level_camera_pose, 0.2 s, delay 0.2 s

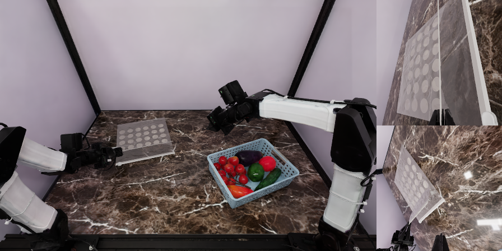R 79 485 564, -53 75 40, 60 66 -45, 0. L -319 594 530, 55 50 67, 17 72 -67, 1. Camera 658, -1 64 77, 100 1 0
R520621391447575540560566455000 L420649383555550567517572433001

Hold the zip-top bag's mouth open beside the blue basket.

R520621391447575540559566455000 L435648382541550576530571437000
